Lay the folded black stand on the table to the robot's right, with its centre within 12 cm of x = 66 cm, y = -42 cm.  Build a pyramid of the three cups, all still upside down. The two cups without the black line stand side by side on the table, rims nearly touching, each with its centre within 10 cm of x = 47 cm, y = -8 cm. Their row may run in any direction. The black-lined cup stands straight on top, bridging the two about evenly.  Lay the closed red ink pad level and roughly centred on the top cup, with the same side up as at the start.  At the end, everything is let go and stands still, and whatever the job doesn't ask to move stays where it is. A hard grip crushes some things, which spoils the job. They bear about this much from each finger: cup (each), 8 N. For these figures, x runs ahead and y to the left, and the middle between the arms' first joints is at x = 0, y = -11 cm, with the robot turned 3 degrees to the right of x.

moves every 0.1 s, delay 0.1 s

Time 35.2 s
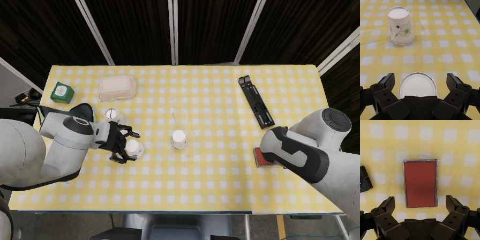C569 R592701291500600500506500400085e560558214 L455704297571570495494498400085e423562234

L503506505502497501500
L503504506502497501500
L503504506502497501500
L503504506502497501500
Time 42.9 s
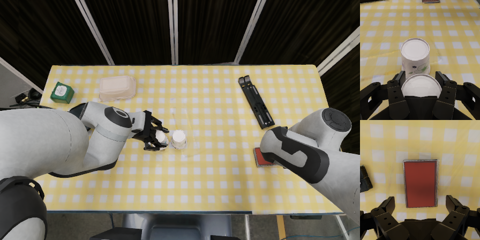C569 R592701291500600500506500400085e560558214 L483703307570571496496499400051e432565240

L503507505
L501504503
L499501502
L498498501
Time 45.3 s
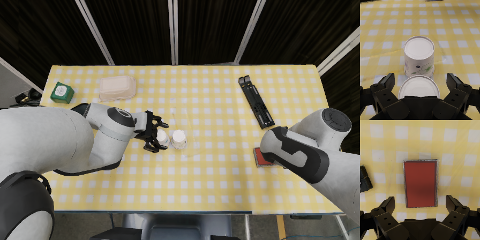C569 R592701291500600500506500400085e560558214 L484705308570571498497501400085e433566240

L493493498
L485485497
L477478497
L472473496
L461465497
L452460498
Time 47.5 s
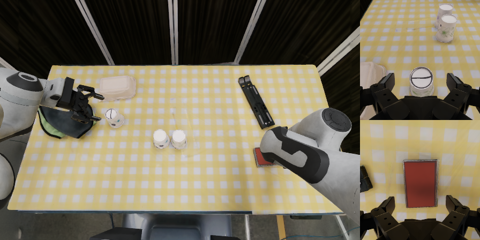C569 R592701291500600500506500400085e560558214 L418689334572570501499503400085e412572247

L491512504497502502500
L494510504
L498506503
L501501502
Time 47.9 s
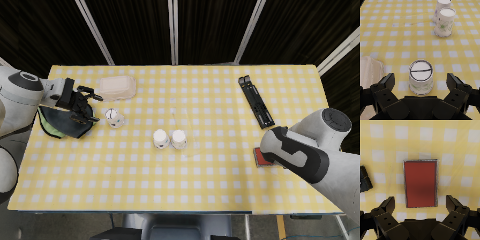C569 R592701291500600500506500400085e560558214 L416692334570571498497501400085e411574249

L502498501
L501496499
L500496498
L500497498
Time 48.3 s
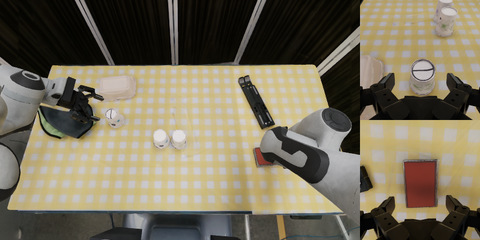C569 R592701291500600500506500400085e560558214 L416692335570571498497500400085e410575249

L500497497
L501497497
L501497498
L501497498
L501497498
L501497497
L501498497
L501500497
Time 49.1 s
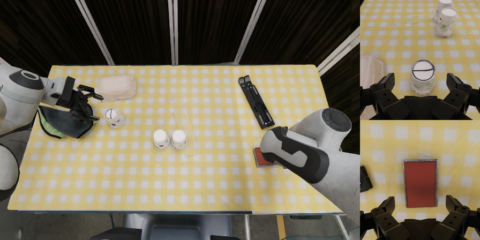C569 R592701291500600500506500400085e560558214 L416691335570571498497500400085e410574249

L507505497
L512511498
L516515500
L518518502
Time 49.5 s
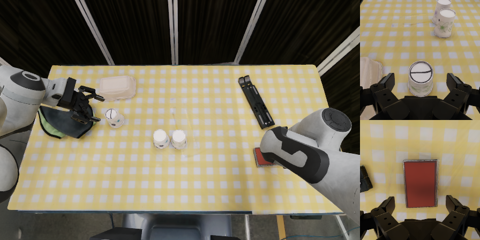C569 R592701291500600500506500400085e560558214 L418693333571570496496499400085e411574249

L518521504
L518523506
L518524506
L519525507
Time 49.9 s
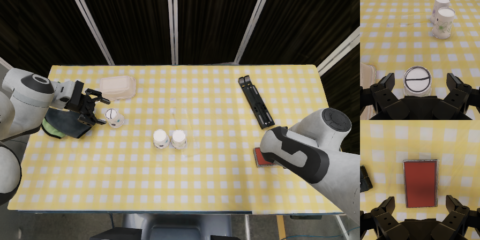C569 R592701291500600500506500400085e560558214 L423696332570571495495498400085e412574249

L518526508502497499500
L518527509502497499500
L515526509503498499500
L513524509503498499500
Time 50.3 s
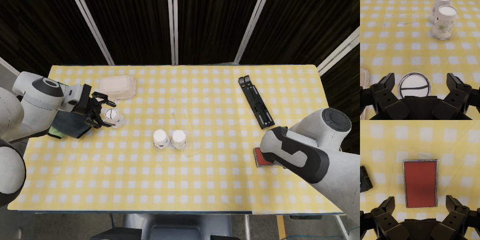C569 R592701291500600500506500400085e560558214 L428700331570571494495497400085e413575250

L509519510503498499500
L505515511504498499500
L503513511504498499500
L502512512504498499500
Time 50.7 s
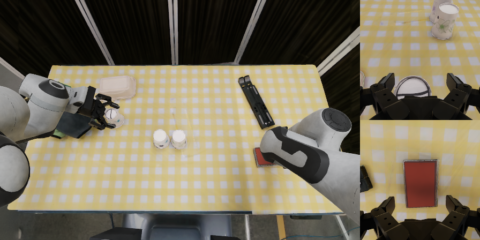C569 R592701291500600500506500400085e560558214 L430702330570572494495496400085e414575251

L502512511504498499500
L502512511504498499500
L502511509503498499500
L501509506
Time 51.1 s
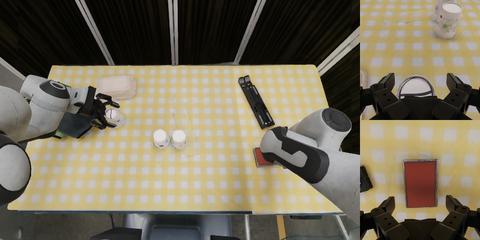C569 R592701291500600500506500400085e560558214 L430704332570571497496499400085e414576252

L499505505
L498501504
L498497504
L498496504
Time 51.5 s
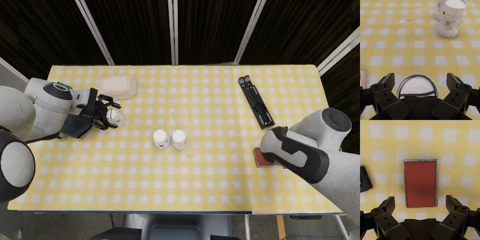C569 R592701291500600500506500400085e560558214 L431706332570571498497500400085e414577253

L500497502
hold
L501499499
L501499498
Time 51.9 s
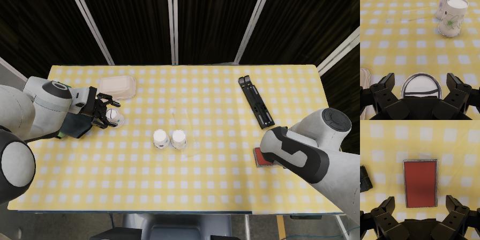C569 R592701291500600500506500400085e560558214 L430705334570571498497501400085e414577253

L501499498
hold
hold
hold
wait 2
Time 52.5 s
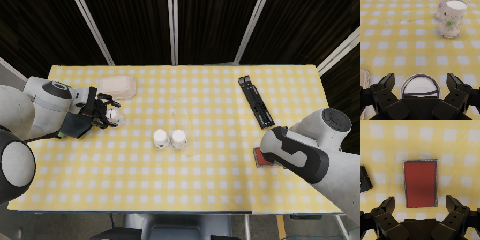C569 R592701291500600500506500400085e560558214 L430705333570571498497500400085e414577253

R502511500 L500500500500500500466
R504522500 L500500500500500500466
R505534500 L500500500500500500467
R506543501 L500500500500500500483
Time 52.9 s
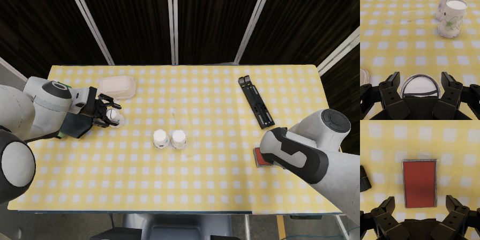C569 R592702291500600500506500400085e560558215 L430705333570571498497500400060e414577253

R506542503
R505537504
R504529506
R504522508
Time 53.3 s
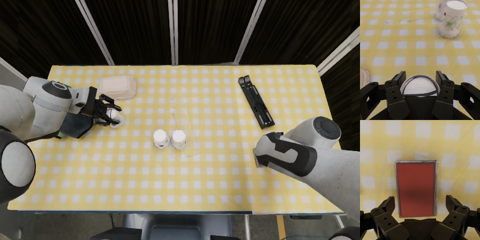C569 R593711289500600499507499400085e561561221 L430705333570571498497500400051e414577253

R504515509 L500489499
R504511510 L501477499
R504510509 L505465497
R504510509 L509454495
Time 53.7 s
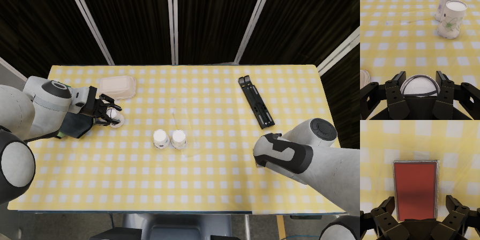C569 R593713289500600499507499400085e562562224 L431703334571570498497500400051e414576252

R504510508 L511455493
R504510508 L512461489
R504509507 L509475485
R503508505 L505486484499501503500
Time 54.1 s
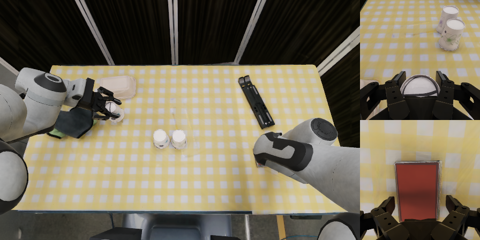C569 R593714290500600500506500400085e562563225 L434692335572569499498502400051e416572248

R502505503 L502494485498501503500
R501501502 L500497486498501503500
L499497488498501503500
R499497500 L499496489499501503500
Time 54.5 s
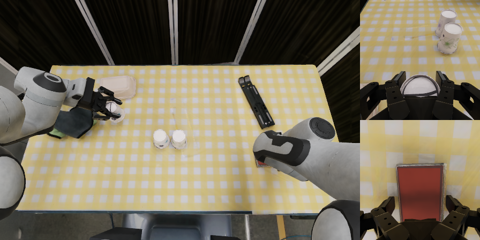C569 R594716291500600499506499400085e563565228 L435691334572569499498501400051e416571247

R499497499 L499496490499501503500
R499497498 L499496492
R499497498 L499497495
R499497498
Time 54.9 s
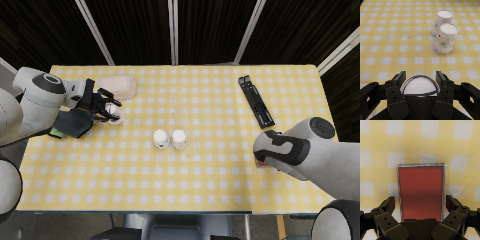C569 R594716292500600500506500400085e563565228 L435690331571570497497500400051e417569245

R499497498
R499497498 L500503502
R499497498 L500503502
R499497498 L500503502
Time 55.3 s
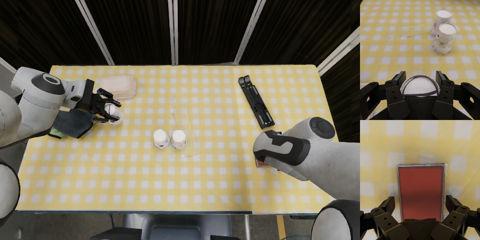C569 R594716292500600500506500400085e563565228 L434690331570571498497500400051e417569244

R499497498 L500502502
R499498497 L500502502
R499499497 L500502502
R499500497 L500502502
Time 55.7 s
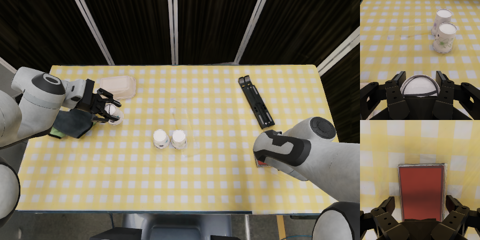C569 R594715291500600500506500400085e563564227 L434690331570571498497500400051e417569244

L500502502
L500502502
L500502502
L500502502
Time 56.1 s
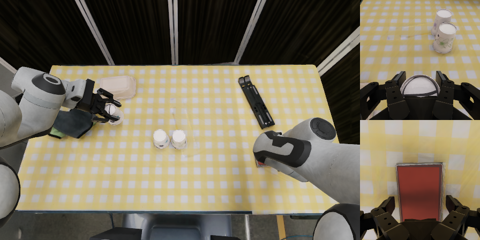C569 R594715291500600500506500400085e563564227 L435690331570571498497500400051e417569244

L499502502
L499502502
L499501502
L499500503
L499499503
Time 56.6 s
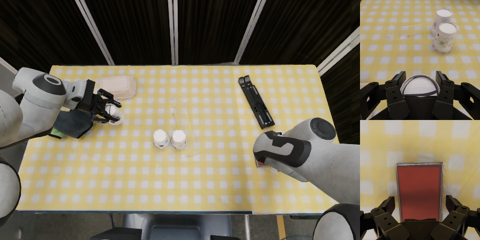C569 R594715291500600500506500400085e563564227 L435691331570571498497500400051e417569244

L499499503
L500499502
hold
R501502501 L512494495
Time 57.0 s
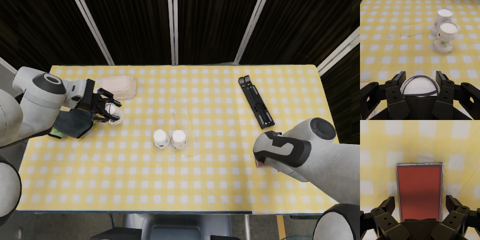C569 R594715291500600500506500400085e563564227 L434690332570571498497500400051e417569244

R503504502 L524488490
R502507502 L544477482
R502509502 L560467474
R501512503 L572460466
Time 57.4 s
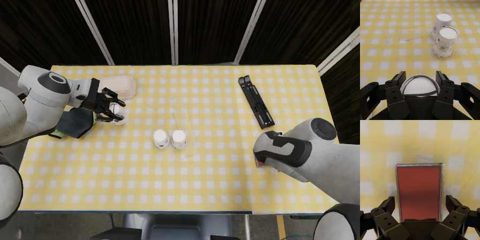C569 R594715291500600500506500400085e563564227 L443688331570571495495498400051e419567242

R501514503 L577456461502498500500
R500514503 L578463456502497500500
R501513504 L576472454502496500500
R501511505 L573483454502496500500
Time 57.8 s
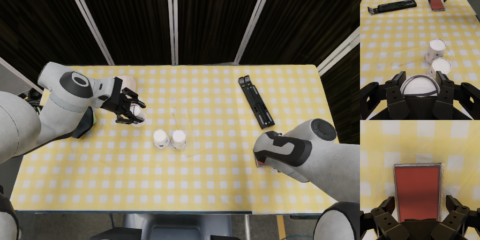C569 R594716290499600499506499400085e563564227 L465679324570571494493498400051e426562234

R502510506 L570491455502496500500
R502509506 L559497461501497500500
R502509506 L548500466501497500500
R502509505 L530503475501496500500
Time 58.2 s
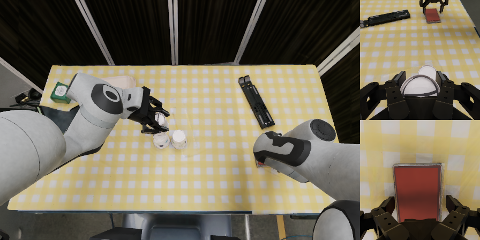C569 R594717290499600500506500400085e563565228 L487678314570571495493499400051e431558226

R502507504 L516506482501496500500
R501504503 L504508486501496500500
R501501502 L499510490501496499500
L498511492501497499500
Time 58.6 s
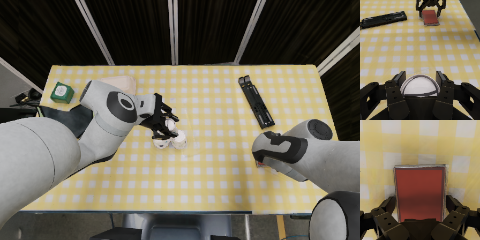C569 R594720291500600499506500400085e564566230 L494680310570572495495498400051e433558225

R500497500 L498511493502498499500
R499497499 L499512494
R499498499 L499512494503499499500
R499498499 L500510494
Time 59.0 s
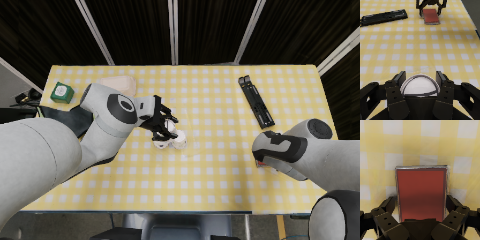C569 R595720292500600500506500400085e564567231 L493682310570571496496498400051e434558226

R499498499 L500508494
R499498499 L500506494
R499498499 L500504494
R499498499 L500503494
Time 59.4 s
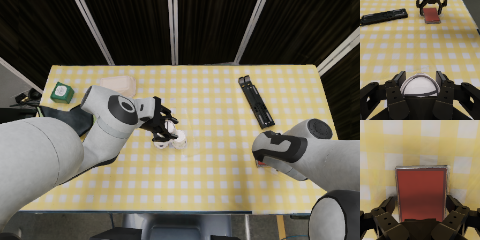C569 R595720292500600500506500400085e564567231 L494684309570571497496499400051e434559227

R499498499 L499501495
R499498499 L499499497
R499498499 L498497499
R499498499 L498497499
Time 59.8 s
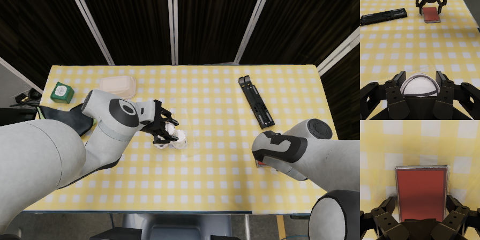C569 R595720292500600500506500400085e564567231 L494685308570571498496500400051e434559227

R499498498 L498497499
R499498498 L498497499
R499499498 L498497499
R499499498 L499497499
R499499498 L499497499
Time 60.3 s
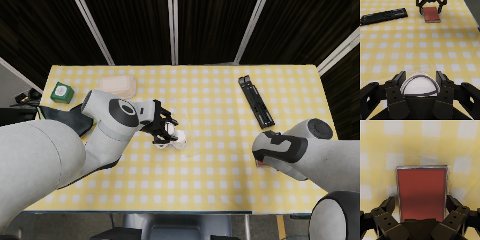C569 R595719292500600500506500400085e564566230 L493685308570571498497500400051e434559226

R499500498 L500498499
hold
hold
hold
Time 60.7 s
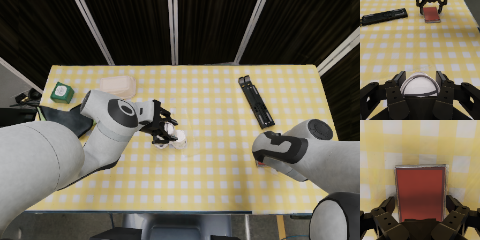C569 R594719291500600500506500400085e564566230 L493684308570571498497501400051e434558226

hold
hold
R500500500500501500460 L501500500499500500534
R500500500500501500460 L501500500499500500534
R500500500500501500460 L501500500499500500533
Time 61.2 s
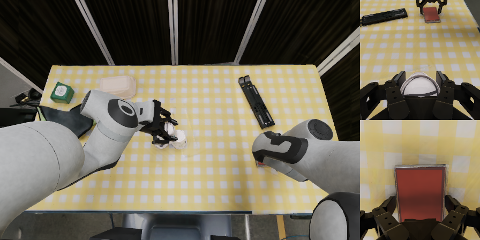C569 R594719291500600500506500400075e564566230 L493684308570571498497501400065e434558226

R500501500500501500460 L501500500499500500521
R500502500500501500460 L500500500499500500507
R500501500500500499460
R501501501
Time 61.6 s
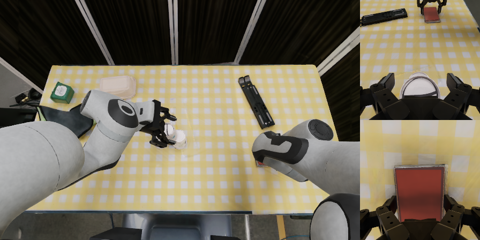C569 R594719291500600500505500400075e563566230 L493684308570571498497501400085e434558226

hold
hold
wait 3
R500487501 L494495500
R500473501 L489489498
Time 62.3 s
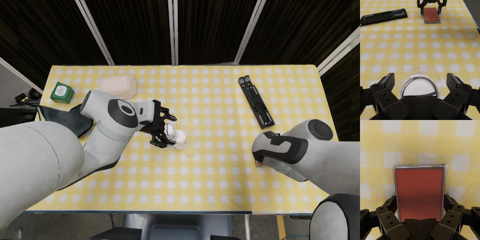C569 R594719291500600500505500400075e563565228 L493684308571571498497500400085e434558225

R486452503500504500490 L484484498
R470435503499507500490 L480480497
R448429503500513501490 L477478496
R432431502500517501490 L475477495
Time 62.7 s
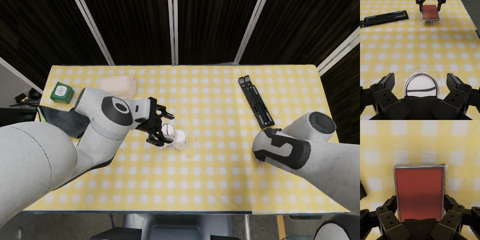C569 R588706295501600500498500400075e559561220 L490679309571570498497500400085e432557222

R423440500500521501490 L465471494
R422448499499524500490 L456464493
R423454500499527500490 L437459491
R426456501499528499490 L423457489
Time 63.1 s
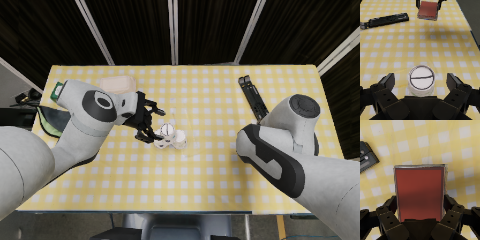C569 R563689298499600501473500404075e554555206 L479670309571570497496499400085e430555216

R428457503499529499490 L413460486
R429456506499530499490 L410464485
R428458509499530499490 L419471486
R426460510499530499490 L429476489
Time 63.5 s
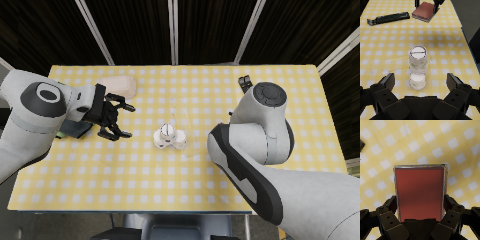C569 R542679299499600501447500415075e551553199 L455659307571570498498499400085e426553207

R423467511498529499490 L448482494
R421474512498528499490 L463487498502503501500
R418483513498526500490 L479494500502504501500
R416493516497523500490 L490498501502504501500
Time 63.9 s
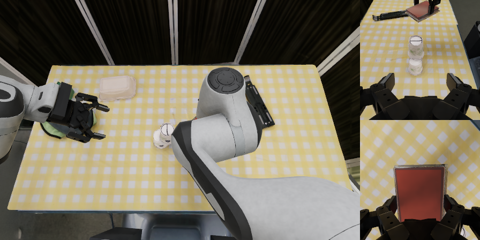C569 R517668302500600502424501435075e547553198 L439653304571570499500498400085e424553203

R422503517497518500490 L495501501502504502500
R428510518496513499490 L496502501502504502500
R447517517497507499490 L496502501502504502500
R464521516497503498490 L496502502502504502500
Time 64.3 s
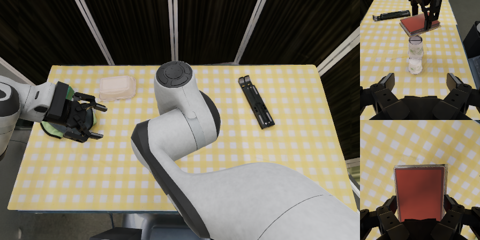C569 R490667305498600502412499452075e542556206 L438653304571570498499498400085e423553203

R482520513498501498490 L497501502502503501500
R493517512 L498501502
R498510510 L498502502
R500505509 L498502501
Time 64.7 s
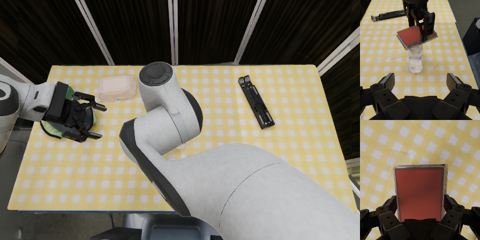C569 R486673306499600499412499453075e539558212 L437652304571571498497500400085e423553203

R500501508 L499502501
R500500508 L499502501
R500500508 L500502502
R500500508 L500502502
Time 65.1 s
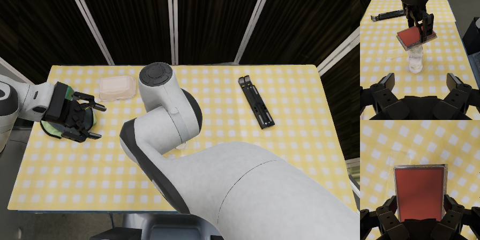C569 R486673306499600499412499453075e539558213 L437652304570571498497500400085e423553204

R500501507 L500502501
R500502505
R500502503
R500502502
